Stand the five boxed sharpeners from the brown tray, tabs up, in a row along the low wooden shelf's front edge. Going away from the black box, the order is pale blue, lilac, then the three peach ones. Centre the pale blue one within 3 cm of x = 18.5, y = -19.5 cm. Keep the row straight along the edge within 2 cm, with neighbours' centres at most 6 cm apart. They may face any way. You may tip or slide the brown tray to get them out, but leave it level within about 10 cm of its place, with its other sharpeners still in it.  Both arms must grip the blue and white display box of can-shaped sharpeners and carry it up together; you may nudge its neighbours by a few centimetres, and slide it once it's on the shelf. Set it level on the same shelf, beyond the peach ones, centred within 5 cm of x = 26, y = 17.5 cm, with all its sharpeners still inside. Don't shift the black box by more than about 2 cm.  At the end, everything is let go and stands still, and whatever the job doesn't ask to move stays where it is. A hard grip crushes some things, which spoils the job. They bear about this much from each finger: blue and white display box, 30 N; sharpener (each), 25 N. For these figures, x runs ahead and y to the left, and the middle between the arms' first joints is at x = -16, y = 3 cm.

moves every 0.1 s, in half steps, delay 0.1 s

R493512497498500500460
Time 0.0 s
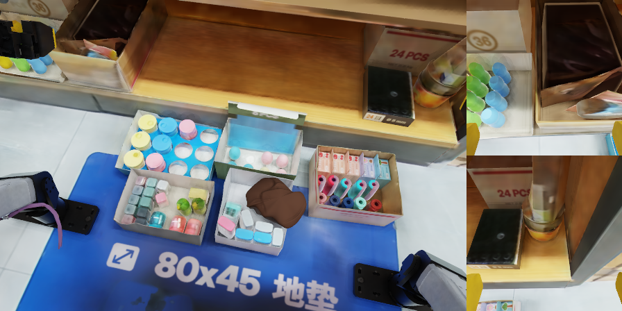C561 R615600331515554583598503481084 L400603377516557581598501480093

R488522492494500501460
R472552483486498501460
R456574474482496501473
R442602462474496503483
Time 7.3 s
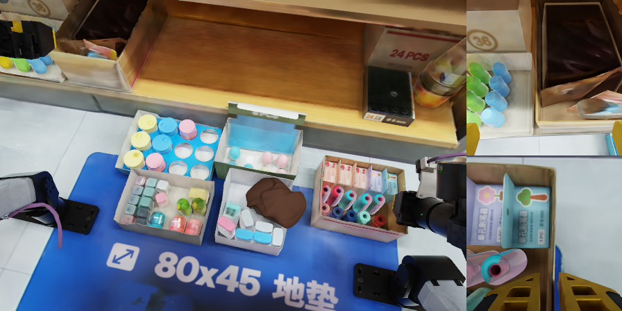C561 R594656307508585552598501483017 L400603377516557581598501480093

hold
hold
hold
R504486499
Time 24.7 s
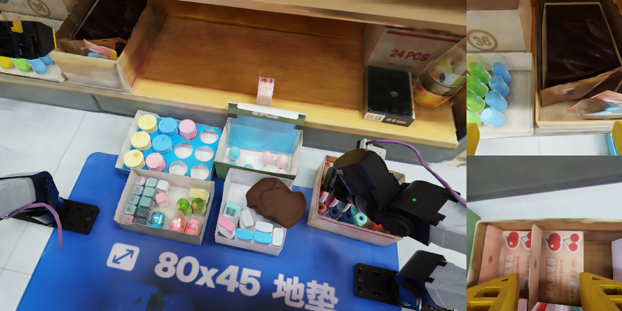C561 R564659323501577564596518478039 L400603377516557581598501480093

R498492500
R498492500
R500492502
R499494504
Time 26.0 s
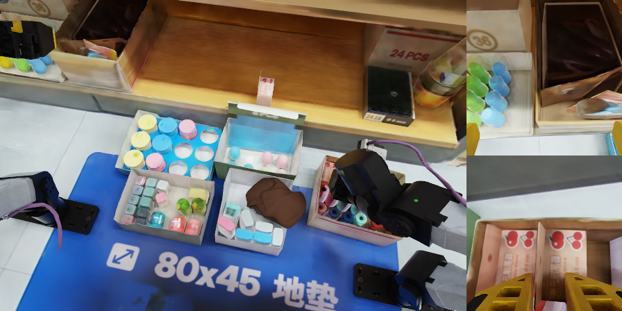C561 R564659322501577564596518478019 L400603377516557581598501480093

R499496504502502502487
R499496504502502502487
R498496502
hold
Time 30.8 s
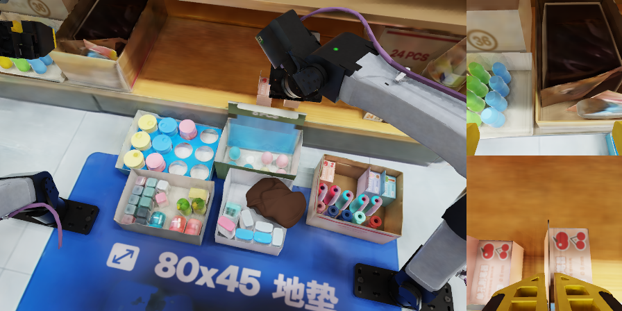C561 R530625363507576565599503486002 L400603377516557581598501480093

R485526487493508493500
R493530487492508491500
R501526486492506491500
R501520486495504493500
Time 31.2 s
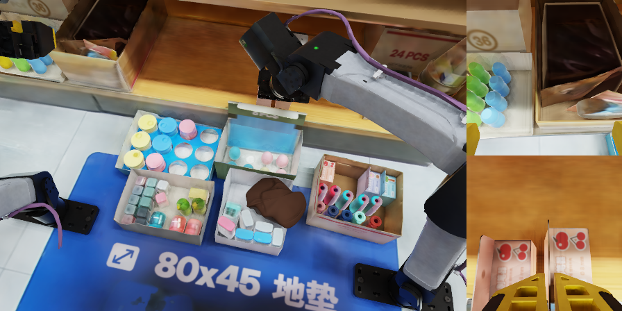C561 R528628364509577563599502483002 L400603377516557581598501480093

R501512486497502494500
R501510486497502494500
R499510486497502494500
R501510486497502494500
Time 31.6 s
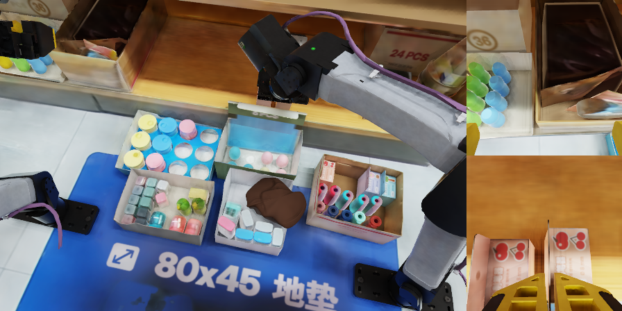C561 R528628364510577563599501483002 L400603377516557581598501480093

R499510486
R502510489
R503508493
R504508497
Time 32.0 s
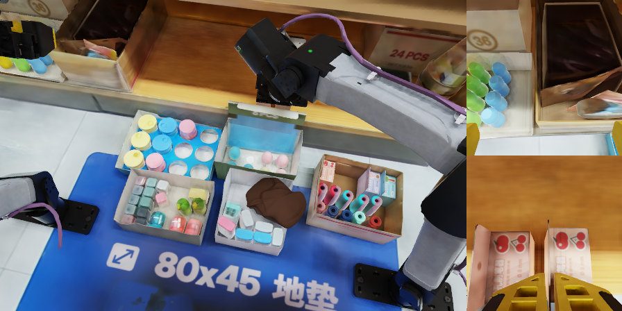C561 R528628362512577562598499482002 L400603377516557581598501480093

R502508498
R502506500
hold
hold
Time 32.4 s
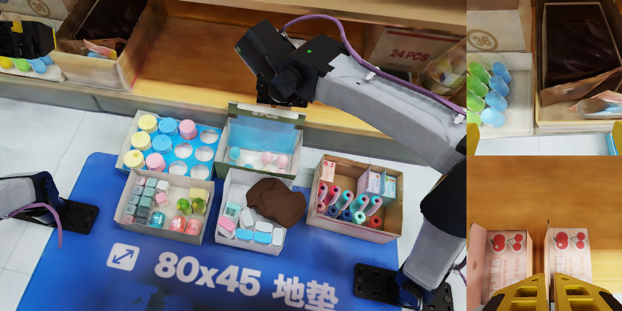C561 R528629362512578562598499482002 L400603377516557581598501480093

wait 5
R500502500500500500527
R500502500500500500527
R500500500500500500515
hold
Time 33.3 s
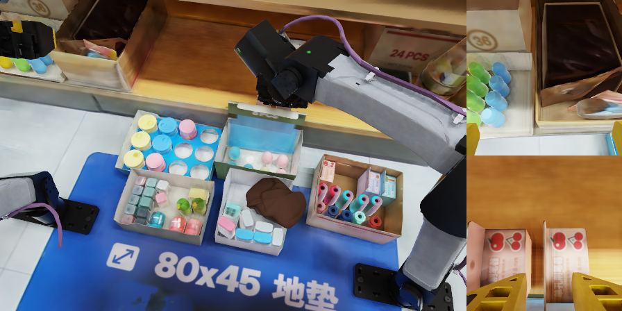C561 R528629362512578562598499482029 L400603377516557581598501480093

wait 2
R502482498503500504500
R503466495505500507500
R503454495508500509500
R505444493510500510500
R502444477510500510500
R501444461510500510500
R500448425510500508500
R501458396507500507500
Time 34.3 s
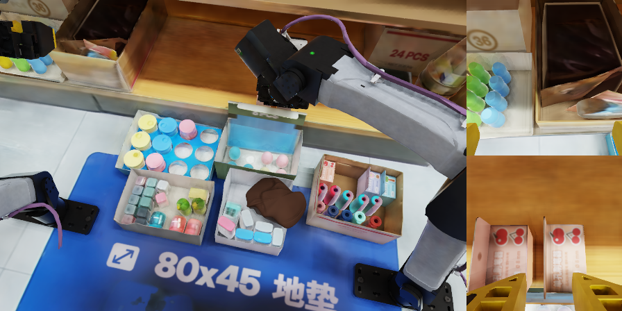C561 R527626355510577563599500484029 L400603377516557581598501480093

R522474390499502529526
R544484400492504552526
R563494415486506574513
R558494432485506592500
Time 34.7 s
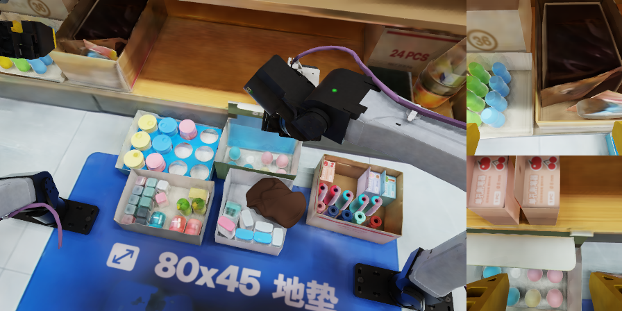C561 R535629339502581559598510483054 L400603377516557581598501480093

R544500443484502599500
R526506446483496603500
R519522452491492579500
R518536454498488555500
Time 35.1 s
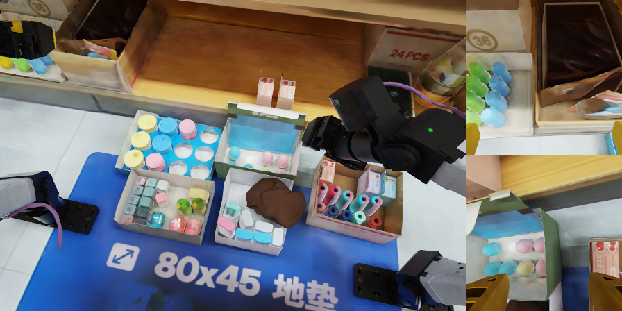C561 R551638328474582551584545470054 L400603377516557581598501480093

R504540469505486538500
R497540484509486527500
R486520503512488522500
R478504512516488519500
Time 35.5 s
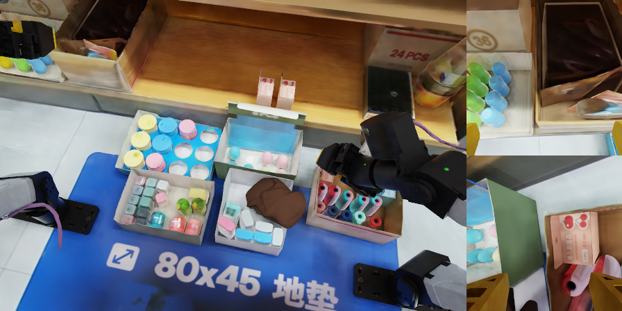C561 R555650322468582546581549469054 L400603377516557581598501480093

R475480517518490519500
R477470517517490517500
R478466514515492515500
R480468512513492514500
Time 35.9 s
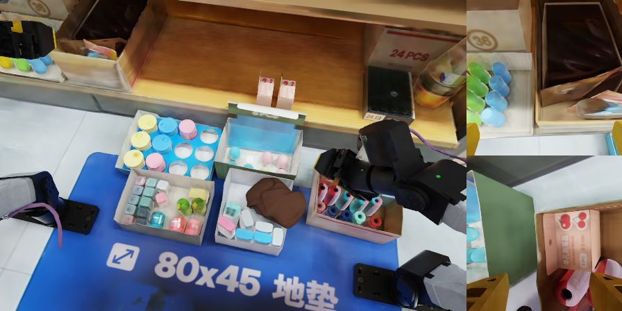C561 R554651323466581548581552472054 L400603377516557581598501480093

R483470509511494514500
R483472509511494514500
R487474507510494510500
R491482504505496507500
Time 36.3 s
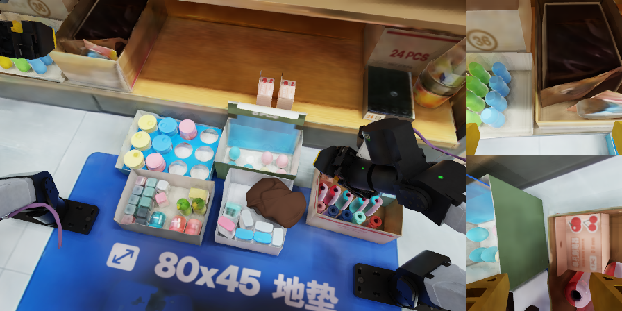C561 R553648324461577551579556475054 L400603377516557581598501480093

R494492501
hold
hold
hold
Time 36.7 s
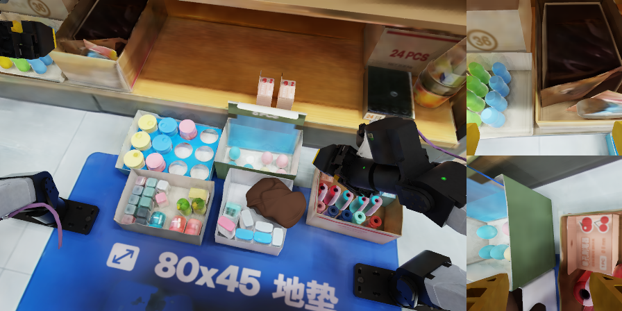C561 R552648324459576550578558476054 L400603377516557581598501480093

hold
R502512520501498504500
R503526536500498508500
R500540543500496510500
R494548534498494511500
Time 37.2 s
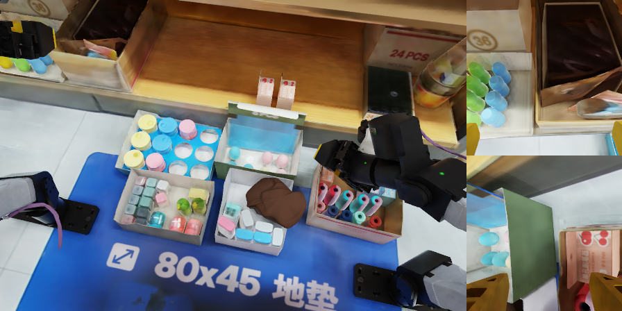C561 R554650329458575551576560475054 L400603377516557581598501480093

R489542518500492508500
R488534510503492506500
R489522504503494504500
R492514501
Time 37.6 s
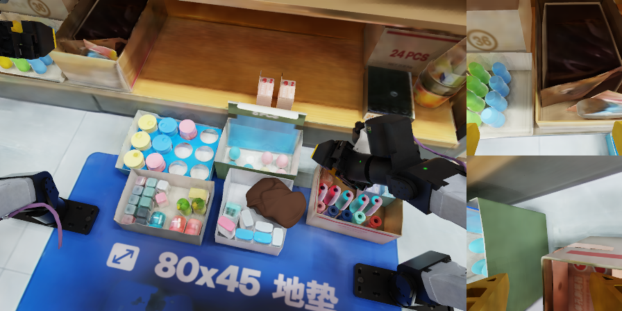C561 R553655331455574550575562477054 L400603377516557581598501480093

R496512499
R497516496
R510518490
R524518485
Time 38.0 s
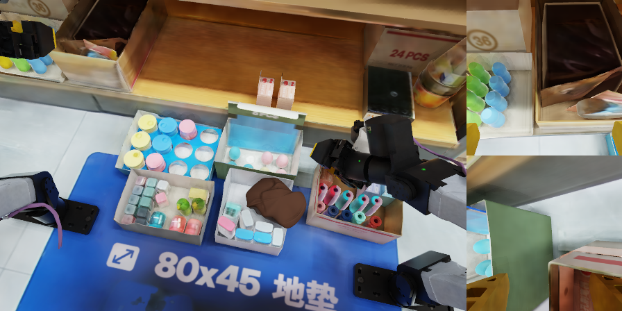C561 R553655332453572551574564478054 L400603377516557581598501480093

R534518483
R539518478495500495500
R538520476492498491500
R540524472490498488500
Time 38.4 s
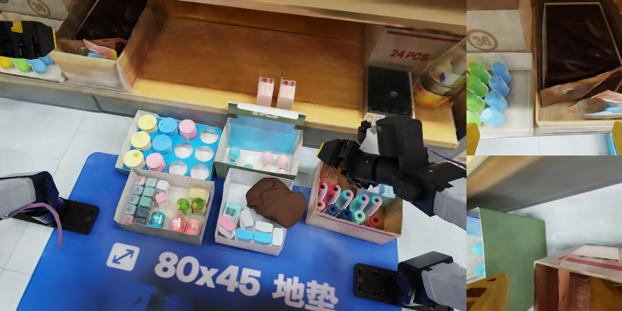C561 R557655332453571553574564479054 L400603377516557581598501480093

R527524472488498488500
R517524472488498490500
R507520474491498494500
R508518476489498496500
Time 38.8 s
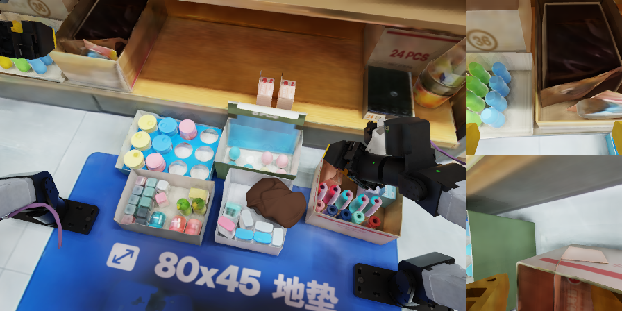C561 R560656332455572552576562479054 L400603377516557581598501480093

R506516477499508484485
R504514477507516474485
R502512479514524467481
R506506491518530464489
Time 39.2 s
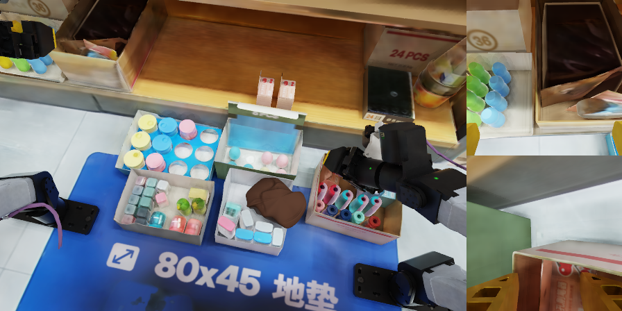C561 R558656328461573556581556482035 L400603377516557581598501480093

R514506499522534465484
R520508500524534467489
R526512499516528475494
R528516499507524482500
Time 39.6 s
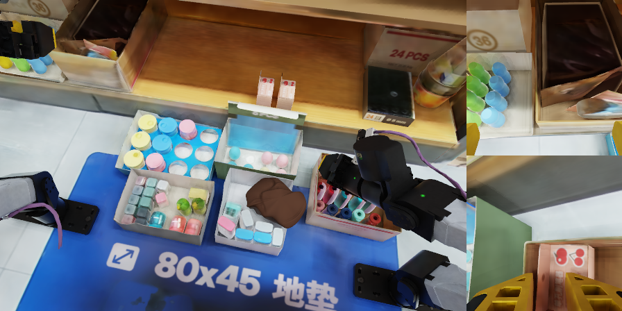C561 R556655329477569568586548481019 L400603377516557581598501480093

R528516497500518490500
R526518497498514490500
R522518496498512490500
R521518494498512490500
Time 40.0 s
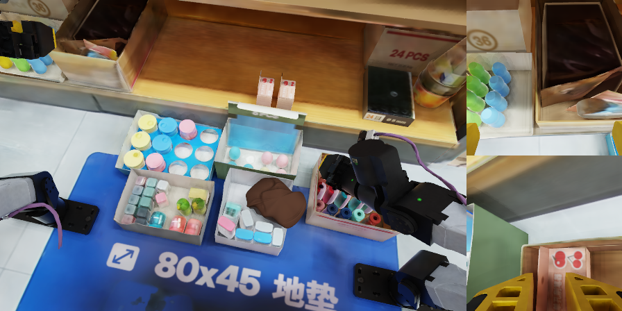C561 R557655329480568570586547479019 L400603377516557581598501480093

R517518493497508493500
R513516493495506495500
hold
R496492503
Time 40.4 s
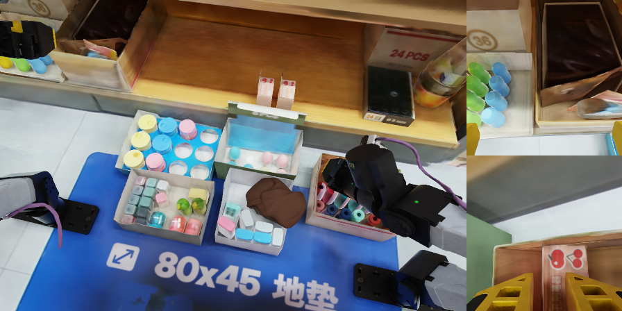C561 R560658328487571569587542474019 L400603377516557581598501480093

R494492503
R493490503
R493490503
R493490503
R493490503
R493492503
R493492503
R494492503
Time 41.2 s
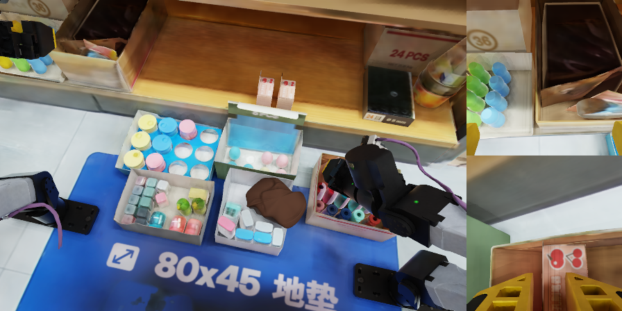C561 R560658328487571569587542473019 L400603377516557581598501480093

R494492503
R496494503502498502487
R496496503502498502487
hold
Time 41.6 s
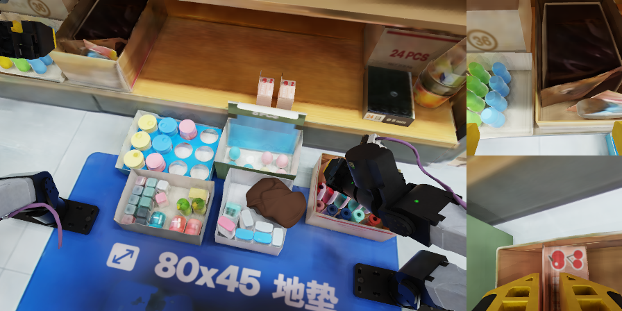C561 R560657328486570570587543474002 L400603377516557581598501480093

hold
hold
hold
R498482500495500483500
R500466500491500465500
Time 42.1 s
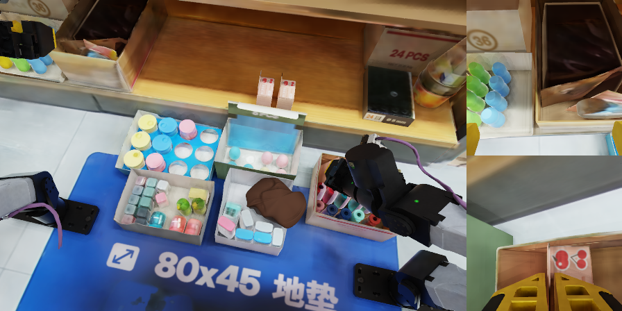C561 R559656328487571569588541475002 L400603377516557581598501480093

R504448499486500446500
R521446494483504430500
R534442485483506430500
R543440480483508434500
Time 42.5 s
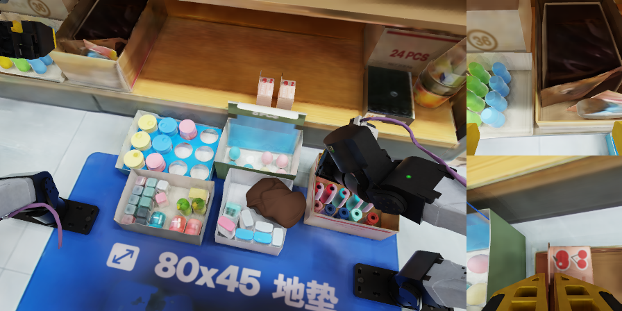C561 R554645330499576565595522476002 L400603377516557581598501480093

R551428478488502449500
R551422478491496461500
R542428496492492471500
R529432515493488475500
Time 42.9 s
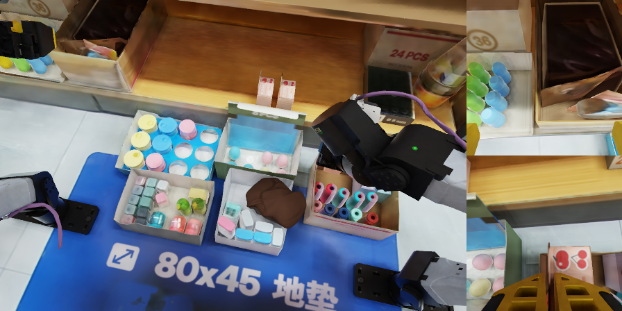C561 R555631329507577563597509478002 L400603377516557581598501480093

R512454541494490479500
R499480559492494481500
R494506552488496482500
R495512540491496485500
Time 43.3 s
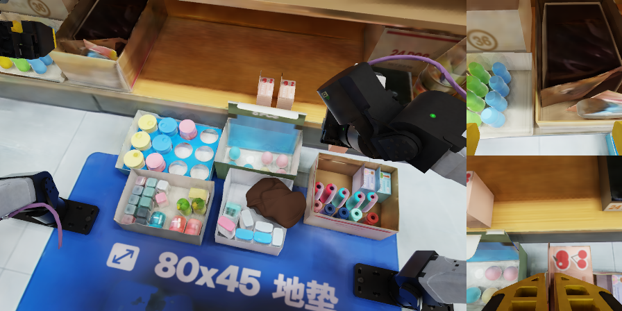C561 R553624339509577564598504482002 L400603377516557581598501480093

R502506520494498489500
R508502511497500493500
R511504506497502493500
R513508504497502493500
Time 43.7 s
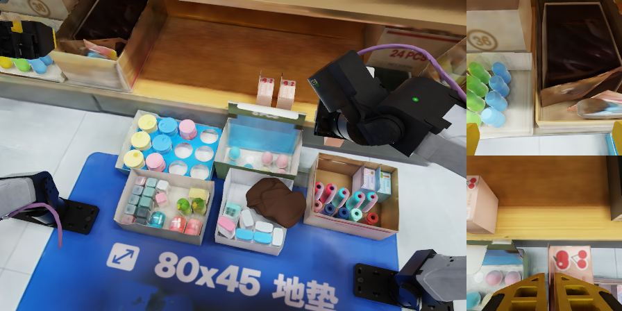C561 R552623340509577563599503483002 L400603377516557581598501480093

R513508504497502493500
R513508504497502493500
R513508502497502493500
R510506500497500494500
R508502499
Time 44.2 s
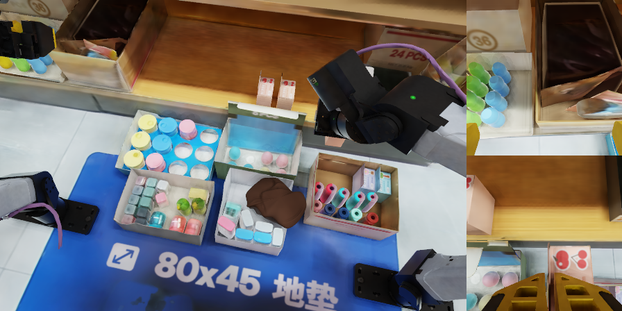C561 R553624341510578562599501483002 L400603377516557581598501480093

R506500499
hold
hold
hold
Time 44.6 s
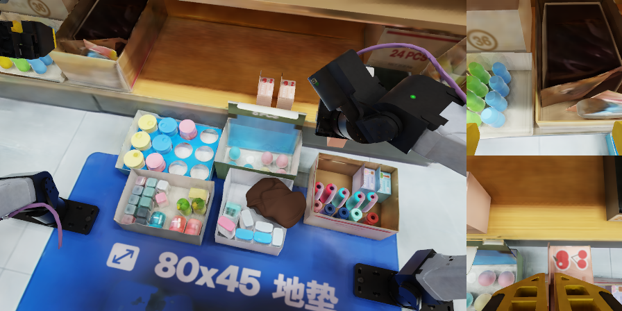C561 R553625340511578562599499483002 L400603377516557581598501480093

hold
R505500515
R508500531
R512502563502502502500
R509504588505498505500
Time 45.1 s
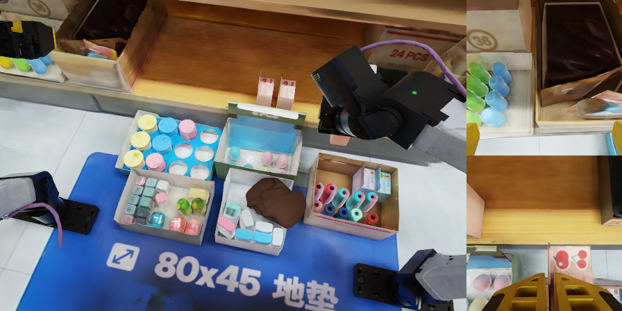C561 R556625344514578561598497481002 L400603377516557581598501480093

R499504600508496509500
R488502600508492511500
R450496579508490511500
R417494558508490511500
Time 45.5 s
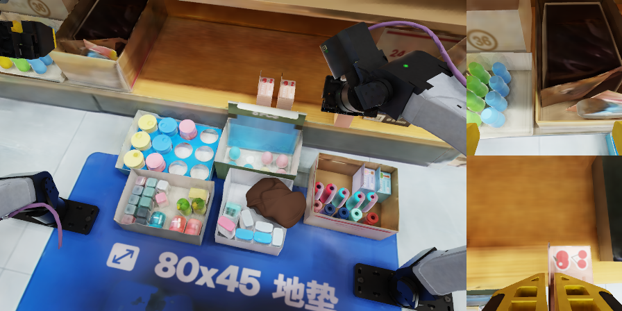C561 R558626359515578561598497479002 L400603377516557581598501480093

R399496537508492509500
R390500523506494509500
R413504512503500506500
R442510507
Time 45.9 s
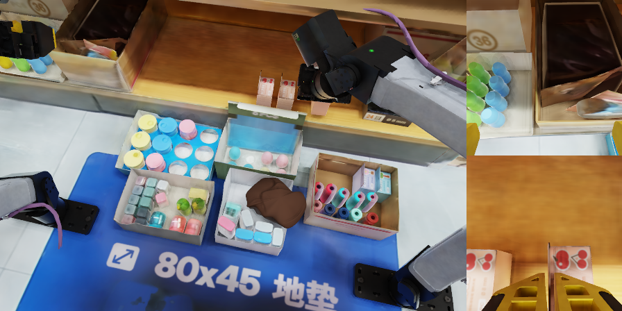C561 R543626363509577563599500485002 L400603377516557581598501480093

R472518501500506500500
R487526498498506498500
R492520500
R491516498
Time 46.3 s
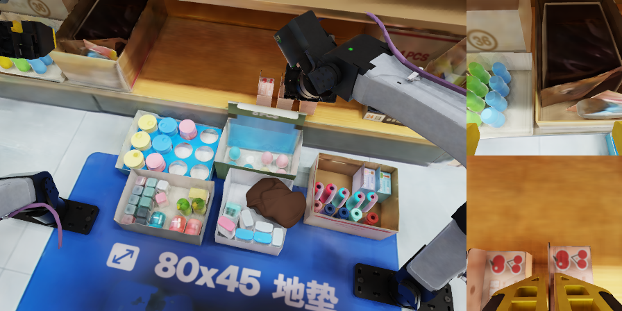C561 R541628364511578562599500483002 L400603377516557581598501480093

R491512498
R491510498
R491510498
R491510498
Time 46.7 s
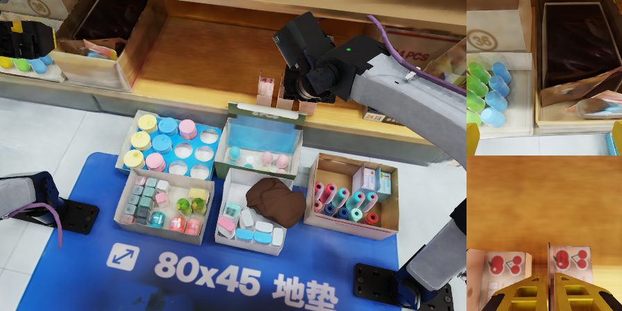C561 R541628364511578562599500483002 L400603377516557581598501480093

R491508498
R493506497
R498504498
hold
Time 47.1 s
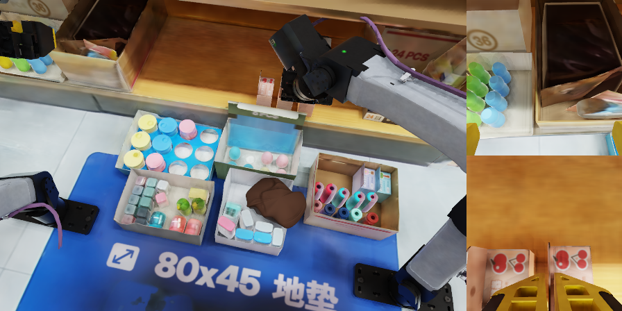C561 R540629364512578562598500482002 L400603377516557581598501480093

hold
R500502500500500498527
R500502500500500498527
R500502500500500500515
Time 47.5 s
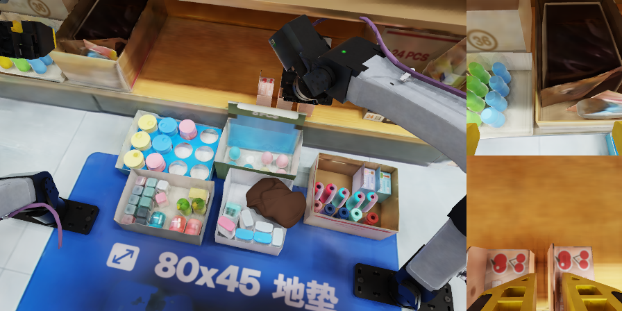C561 R540629364512577562598499482029 L400603377516557581598501480093

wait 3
R501482496503498504500
R503464493507498507500
R504452491510498508500
R504442491512498510500
R503442473512498510500
R500448457510498508500
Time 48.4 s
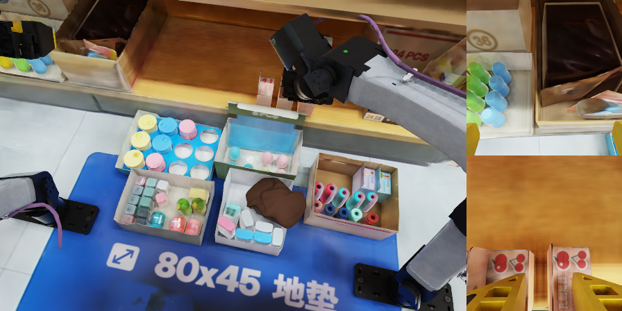C561 R540627363511576564598501482029 L400603377516557581598501480093

R499460421507500507500
R504474393505502503500
R542492378503506504489
R577502380505510505489
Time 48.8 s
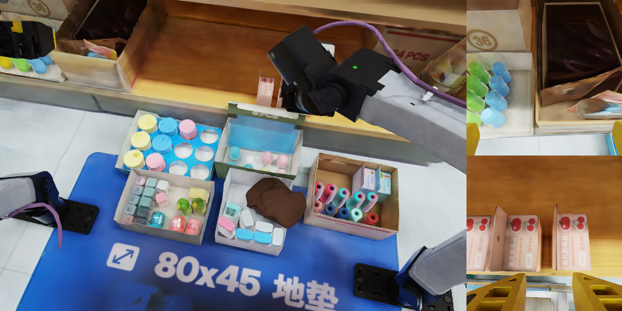C561 R539625347507575565599504485022 L400603377516557581598501480093

R611510389507516505494
R618512400509516506500
R613524409509514506500
R610536414507512507500
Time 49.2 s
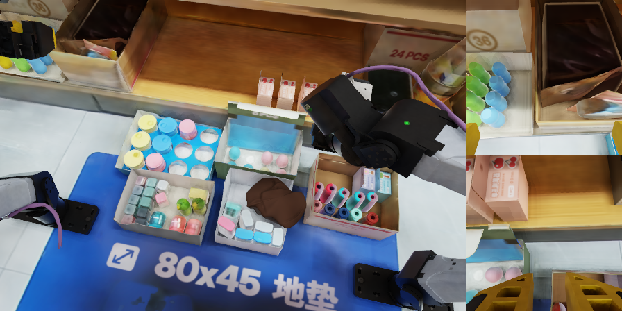C561 R557630330510574567597506478019 L400603377516557581598501480093

R603558432507510505500
R596572447507508505500
R572578470505506503500
R548572487505500503500
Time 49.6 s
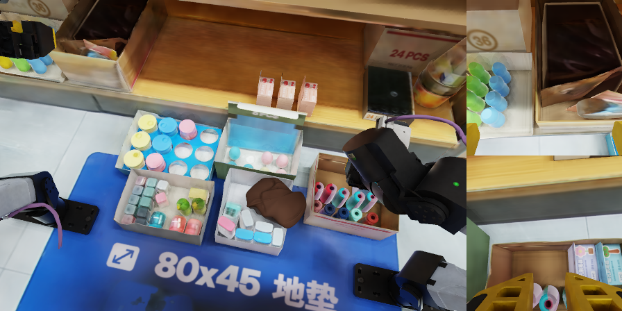C561 R572641320514574566596506473019 L400603377516557581598501480093

R516552501505496505500
R499540506505494507500
R487516508506494509500
R489502508506494509500
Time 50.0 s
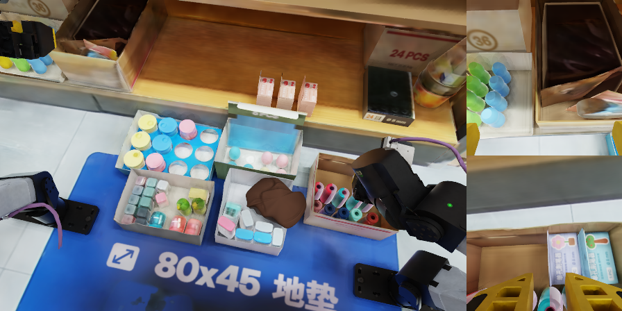C561 R575650319514573567596505473019 L400603377516557581598501480093

R491496506505496507500
R494498503503496506500
R496500501501496506500
hold
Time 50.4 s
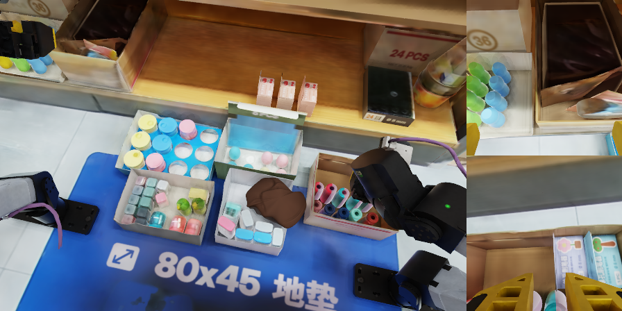C561 R574649320512572568596508474019 L400603377516557581598501480093

hold
hold
hold
hold
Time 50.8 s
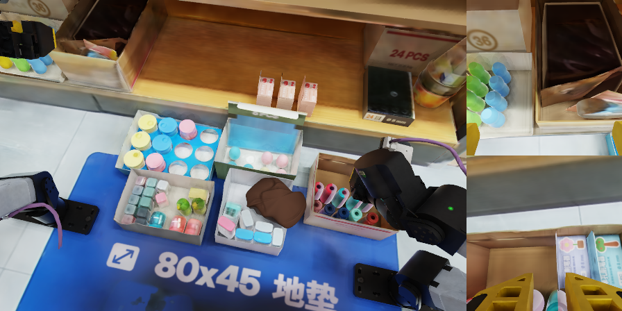C561 R574649320510572568596509475019 L400603377516557581598501480093

hold
hold
hold
R501514506
R503528514498498498500
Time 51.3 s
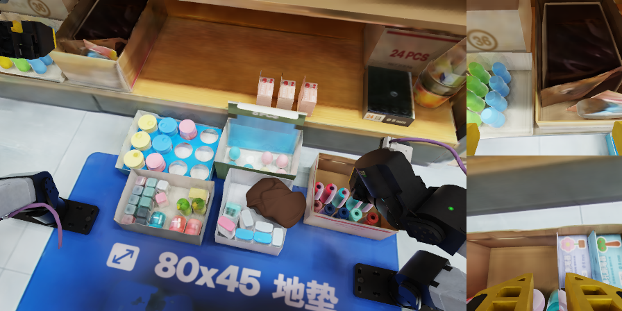C561 R574650320510572568596510475019 L400603377516557581598501480093

R502536510493498495500
R499536506488496492500
R494534503486496490500
R500534498486498488500
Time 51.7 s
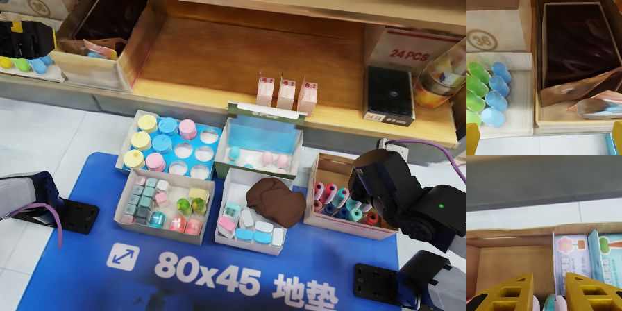C561 R575656321513576564597504476019 L400603377516557581598501480093

R500524498490498492500
R500512498495500495500
R500504500
R500504500
